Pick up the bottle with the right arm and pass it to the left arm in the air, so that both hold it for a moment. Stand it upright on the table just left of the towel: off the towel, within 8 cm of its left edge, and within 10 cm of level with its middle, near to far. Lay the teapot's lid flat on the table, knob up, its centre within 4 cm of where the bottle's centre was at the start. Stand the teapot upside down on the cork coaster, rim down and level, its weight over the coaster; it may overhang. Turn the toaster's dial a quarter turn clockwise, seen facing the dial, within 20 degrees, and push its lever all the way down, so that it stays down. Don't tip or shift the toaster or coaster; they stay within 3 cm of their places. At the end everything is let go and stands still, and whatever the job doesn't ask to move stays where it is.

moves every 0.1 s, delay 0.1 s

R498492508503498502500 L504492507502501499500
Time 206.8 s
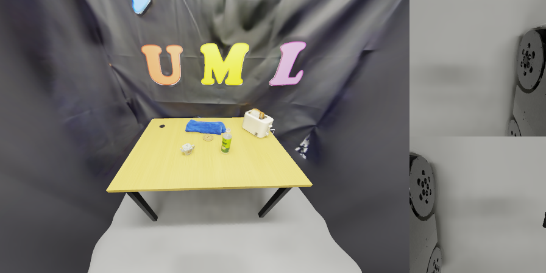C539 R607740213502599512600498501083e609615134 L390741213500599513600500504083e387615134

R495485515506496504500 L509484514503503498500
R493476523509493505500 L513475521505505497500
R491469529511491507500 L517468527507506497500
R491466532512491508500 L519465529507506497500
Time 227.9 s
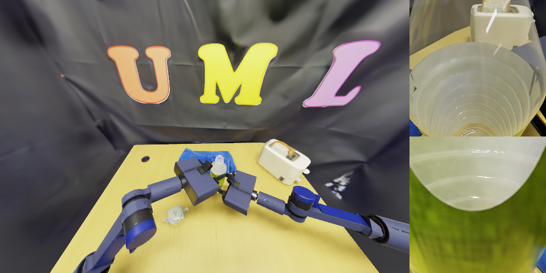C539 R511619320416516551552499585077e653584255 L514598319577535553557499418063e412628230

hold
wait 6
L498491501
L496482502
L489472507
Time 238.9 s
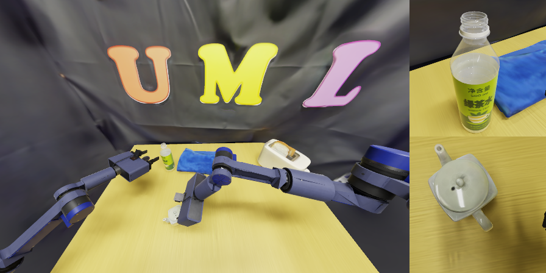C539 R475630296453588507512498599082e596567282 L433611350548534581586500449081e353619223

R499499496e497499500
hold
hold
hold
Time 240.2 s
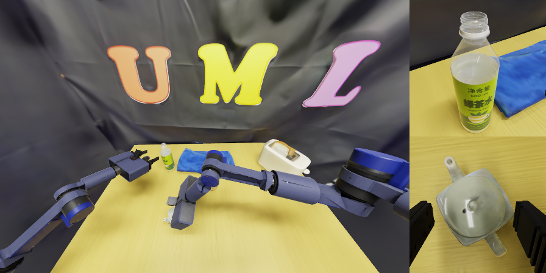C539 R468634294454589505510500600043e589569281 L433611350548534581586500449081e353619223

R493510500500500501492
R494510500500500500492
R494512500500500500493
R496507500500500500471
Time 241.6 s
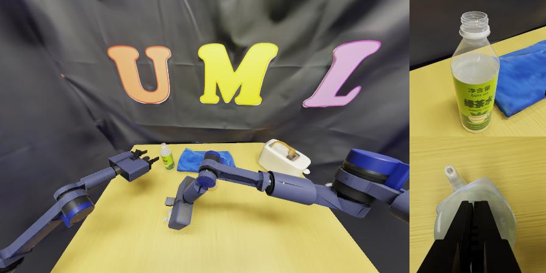C539 R468633294454589505509499600000e588568281 L433611350548534581586500449081e353619223

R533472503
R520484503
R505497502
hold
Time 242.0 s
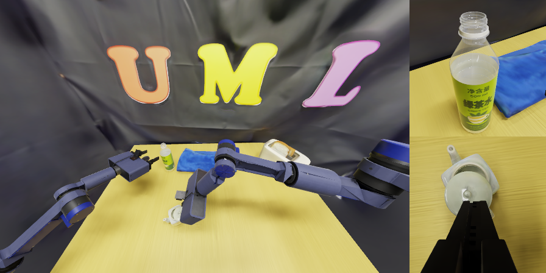C539 R478624295454589505509499600000e598563283 L433611350548534581586500449081e353619223

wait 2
R498505499500500499514
R496508498500500498511
R496508498500500498505
R498506499
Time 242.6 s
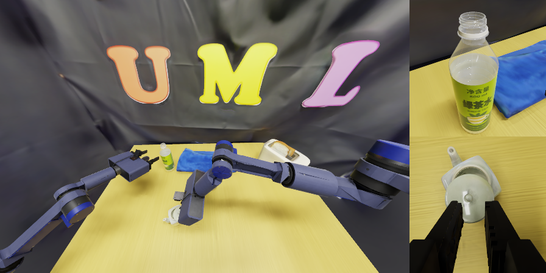C539 R476626295455589505509499600012e596564283 L433611350548534581586500449081e353619223

R498506499499500498514
R498507499499500498514
R497507498500500498506
R498506498
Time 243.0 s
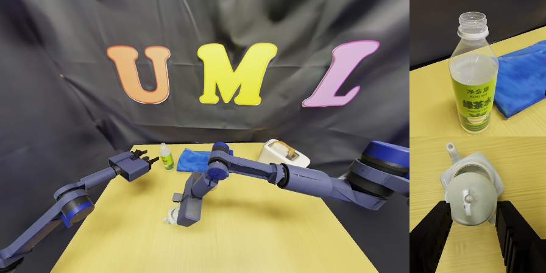C539 R475628295457590504510500600026e593564283 L433611350548534581586500449081e353619223

R498505499
R498505499500500499500
R498504499
R499504499500500499514
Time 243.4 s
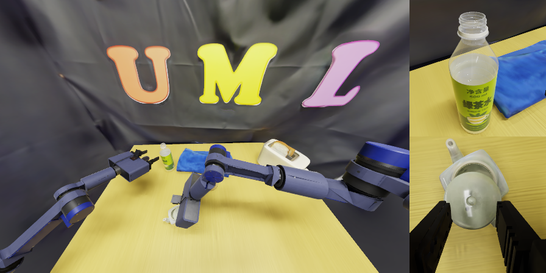C539 R475630294458591505510499600026e592565283 L433611350548534581586500449081e353619223

R499504499500500499514
R499504499500500499506
R499503500
R499503500500500499500
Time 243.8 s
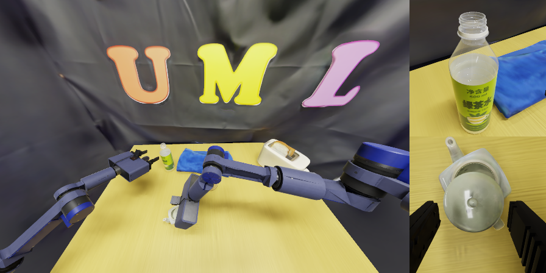C539 R474632294460591505510499600040e590565283 L433611350548534581586500449081e353619223

R499503499
R499503499
R499503500499500499500
R499503499
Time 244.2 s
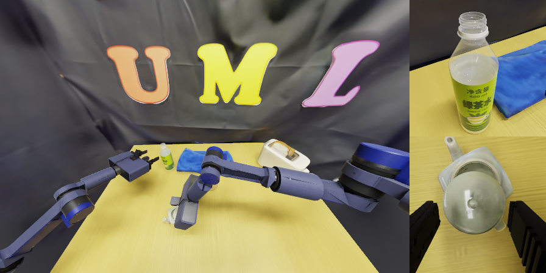C539 R474633294461592505510499600040e589565282 L433611350548534581586500449081e353619223

R499502499
R499502500
R499503499500499499500
R499503499
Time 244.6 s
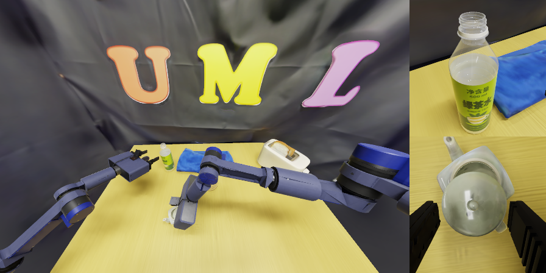C539 R473633294461592504510500599040e588565282 L433611350548534581586500449081e353619223

R499503499
R500503499
hold
hold
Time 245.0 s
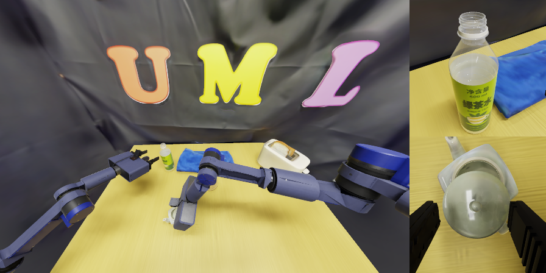C539 R473634293462592504509500600040e587566282 L433611350548534581586500449081e353619223

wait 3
R499502500500500499495
R499504501500500499495
R498505500
R499505500
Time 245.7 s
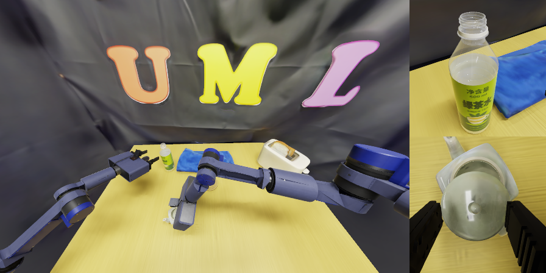C539 R473636294463593504509500600037e587566282 L433611350548534581586500449081e353619223

R499504500500500500494
R499503500500500500494
R499503500
R499503500
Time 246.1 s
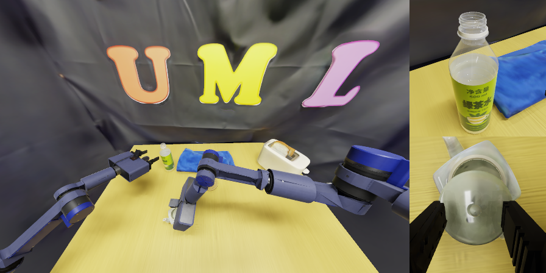C539 R473637294463593504509500600032e586567282 L433611350548534581586500449081e353619223

R499503500
R499502500
hold
R500502500500500499494
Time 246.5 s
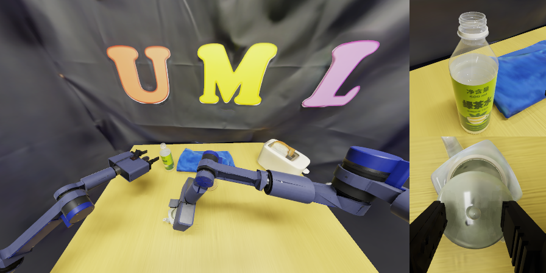C539 R472638294463593504509500600032e586567281 L433611350548534581586500449081e353619223

R499503500500500499494
R499503500
R499502500
R499502500
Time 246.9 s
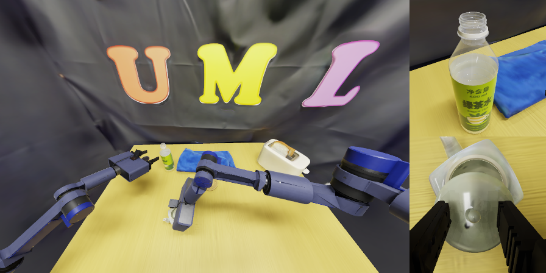C539 R472639294464593504509500600027e585567281 L433611350548534581586500449081e353619223

R499503500
R500503500
R500502500
hold
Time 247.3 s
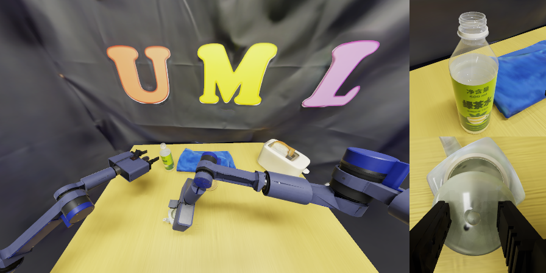C539 R472640294464593504509500600027e585568281 L433611350548534581586500449081e353619223

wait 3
R500501500500500500495
R500501500500500500495
R500501500500500500476
R500501500500500500477
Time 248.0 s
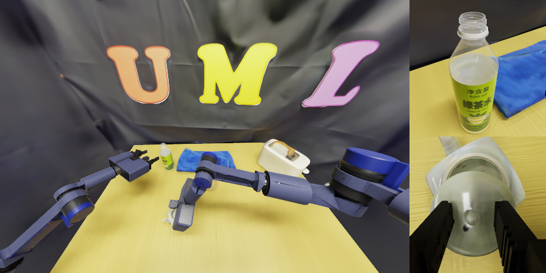C539 R472640294464593504509500600017e584568281 L433611350548534581586500449081e353619223

R500501499500500500490
R500501500500500500494
R500501500500500500494
R499500499500500500494
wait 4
R500492500
R501484500
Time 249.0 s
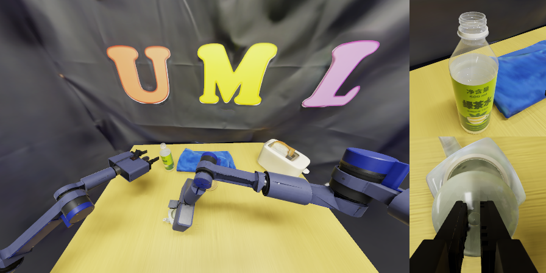C539 R472640294464593504509499600007e585567281 L433611350548534581586500449081e353619223

R510479501
R519477502
R528475503
R533474503
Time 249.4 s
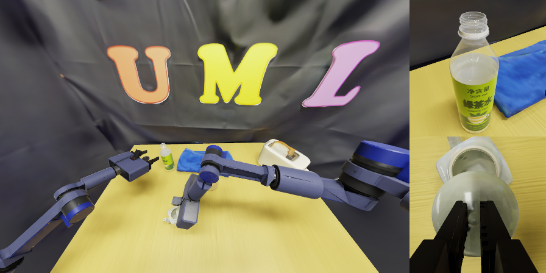C539 R476633294464593504509499600007e589564283 L433611350548534581586500449081e353619223

R520485503
R505497502
hold
hold
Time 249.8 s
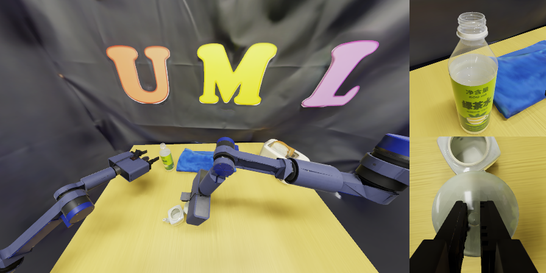C539 R485627295465593504507499600007e599562286 L432612349546534582587500451081e354620221

hold
R506504502500501501494e507504499
R524514509499503501494e526514497
R546527515499505502494e547526491
R565538515499507502494e565533483
R578544511499508501494e573534474
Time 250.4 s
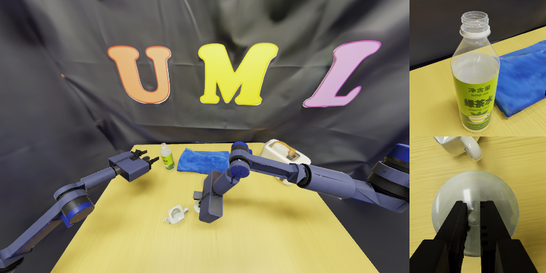C539 R499634299462592505514500599007e612567281 L432611350548534581586500449081e353619223

R582545505500508499494e573530466
R578540499500507498494e565522463
R564531494500505498494e552514467
R540519495500504499494e532507478
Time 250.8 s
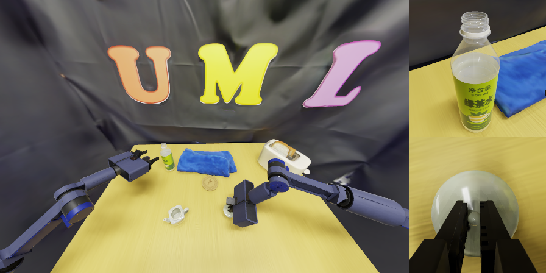C539 R531651299464593509524500597007e639578268 L433611350548534581586500449081e353619223

R515507498e512502491
R503501500
hold
hold
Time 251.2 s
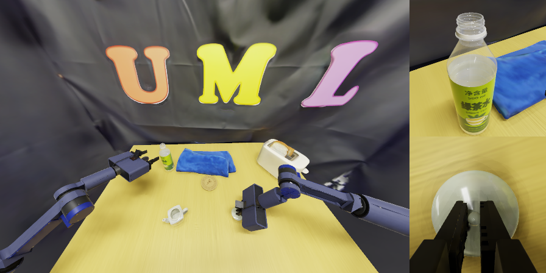C539 R538656299464593509525500597007e647581266 L432612349546534582587500451081e354620221

hold
R500501500
R500502500
R500503500
R499503500
R499503500
R500502499
R500502500
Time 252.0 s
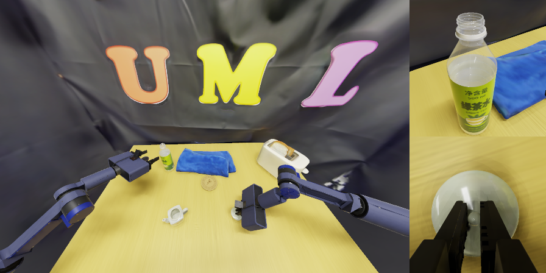C539 R538656299464593509525500597007e646582266 L432612349546534582587500451081e354620221

R500503500
R500503500
R500503500
R500503500
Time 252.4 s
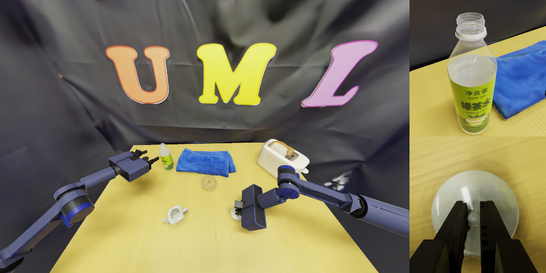C539 R538657299464593509525500597007e646582265 L432612349546534582587500451081e354620221

hold
R500502499
R500503499
R500503500
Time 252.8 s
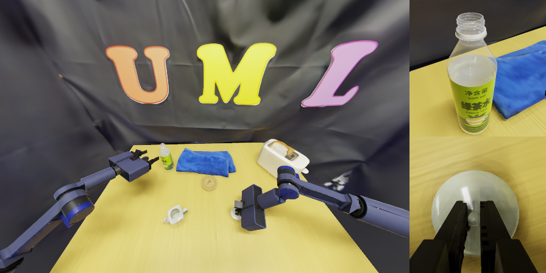C539 R537658299464593510525500597007e646582265 L432612349546534582587500451081e354620221

R500503500
R500503500
hold
R500502500
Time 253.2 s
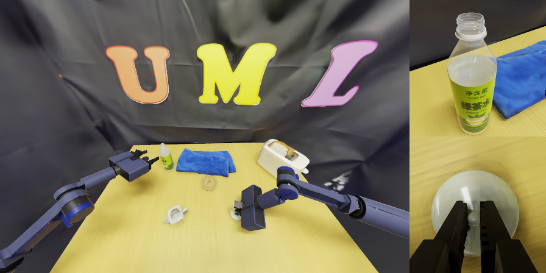C539 R537658299464593510525500597007e646583265 L432612349546534582587500451081e354620221

R500503500
R500500500
R500500500
hold
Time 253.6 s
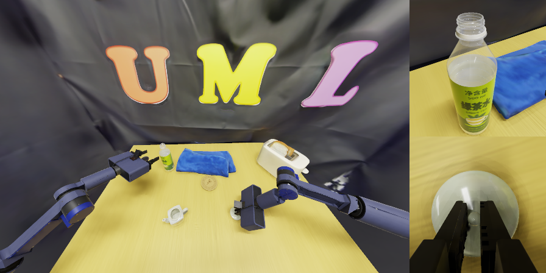C539 R537658300463593510525500597007e646583265 L432612349546534582587500451081e354620221

hold
R500501500500500500524
R500501500500500500524
R500500500500500500515
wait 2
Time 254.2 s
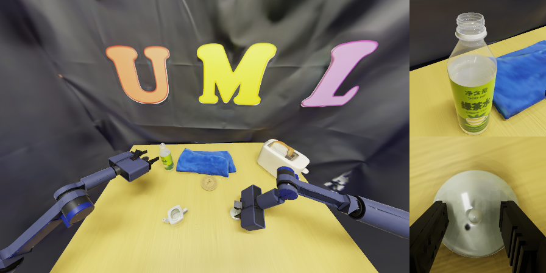C539 R537659299463593510525500597030e646583265 L432612349546534582587500451081e354620221

hold
R509491499500500500512
R518481497500500500512
R527471497500500500525
R534464497500500500521
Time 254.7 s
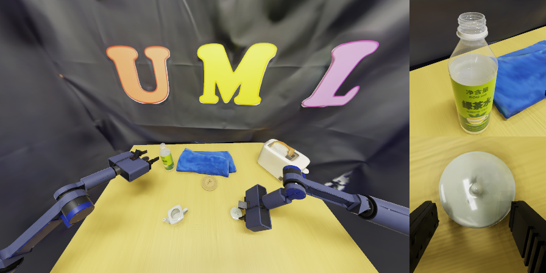C539 R543654298464593509525500597048e651579263 L432612349546534582587500451081e354620221

R536463497500500500529
R536463497500501500520
R521479499500501500508
R506495500
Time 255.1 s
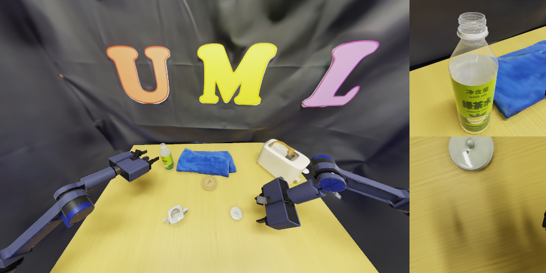C539 R557639297464593509526500597082e663569258 L432612349546534582587500451081e354620221

hold
hold
L505505493498502501500e500500499
L519517477494506505500e500500498
L533531455489512509500e499500498
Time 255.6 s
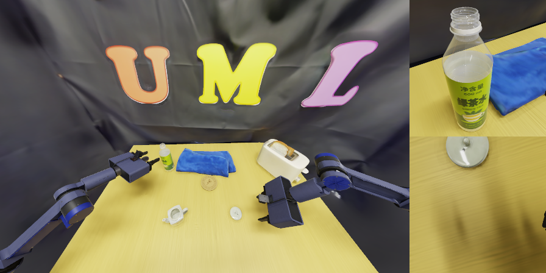C539 R557638297464593510526500597082e664568257 L434614346548538580586500449081e354620221

L542541434486518513500e499500497
L544544417484522515500e499500497
L538541408484524516500e500501497
L528534410486524514500e500501497
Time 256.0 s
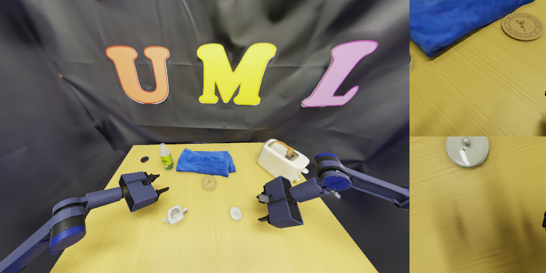C539 R557638297464593510526500597082e664568257 L452631316557563553567503426081e354620220

L517525426490520511500e499500497
L508514454494513507500e499500498
L503505483497505502500e500500500
L500501497
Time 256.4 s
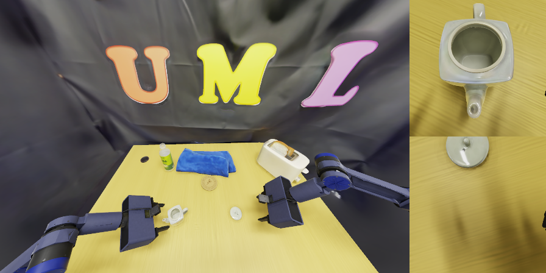C539 R558638297464593510526500597082e664568257 L459640289557577529546499411081e354620219

hold
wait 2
L503505501
L506511503
L506513504501500501500
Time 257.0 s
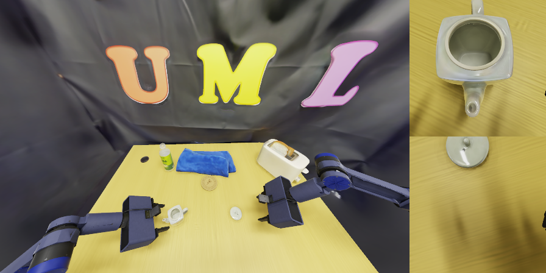C539 R557638297464593510526500597082e664568257 L459642289557577529546499411081e354621219

L503507502
L504506501
L506510503
L507512503
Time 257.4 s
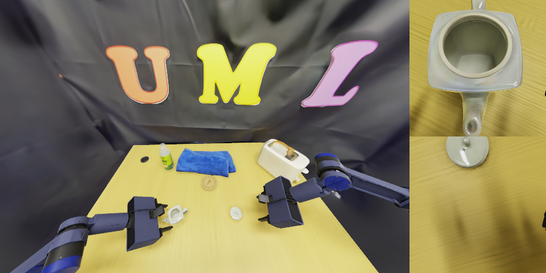C539 R558638297464593510526500597082e664568257 L461645291557577529546500411081e356622219

L506509503
L506509503
L507511504
L507510503
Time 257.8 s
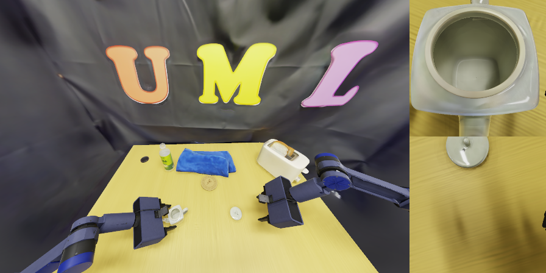C539 R558638297464593510526500597082e664568257 L464649292557577529546500411081e358623219

L504505502500499500466
L501501500500499500466
L500500500500500500479
L500501500500500500486
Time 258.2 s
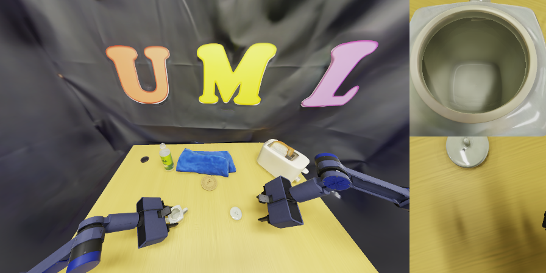C539 R558638297464593510526500597082e664568257 L466652293557577530546501411063e360624219

L500500500500500500486
L500500499500500500486
L500493500
L500486500
L500478500
L500472500
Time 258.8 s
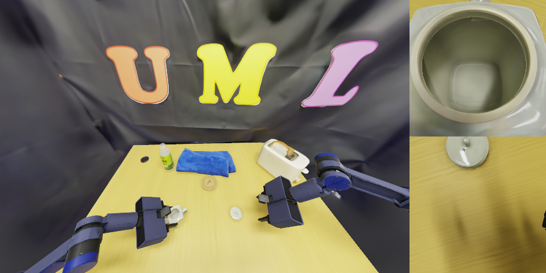C539 R557638297464593510526500597082e664568257 L466648292556577529546500411063e360623221

L500465501
L500461501
L501477501
L501494500
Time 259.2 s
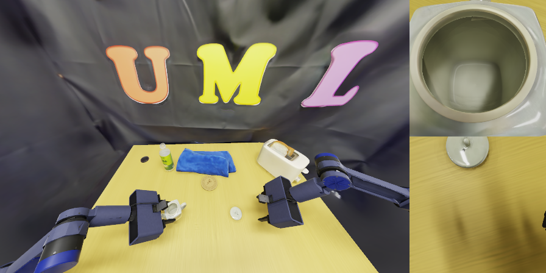C539 R557638297464593510526500597082e664568257 L465636292556578529546500411063e362621228

hold
hold
hold
L500500501499499499490e500500500
L502499503498498498490e501500500
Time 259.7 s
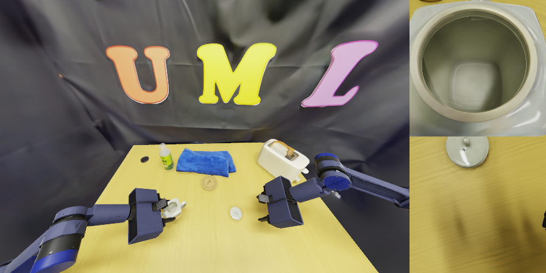C539 R557638297464593510526500597082e664568257 L466633293556577530546501411063e362621229

L504499504497495497490e502501501
L506498507496492495490e503501501
L507497509495491493490e504502501
L509496511493489492490e506502502
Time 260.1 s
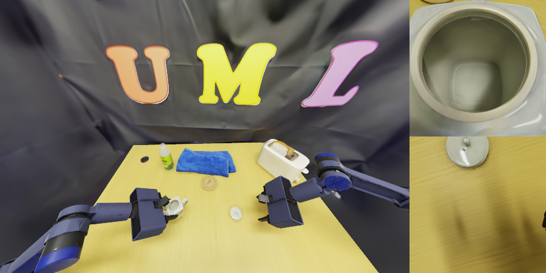C539 R557638297464593510526500597082e664568257 L468633295558575531554493416063e363621229

L510495513491487491490e508502504
L512494515491485490490e508502504
L513493516490484489490e508502504
L513493517489484487490e509502504
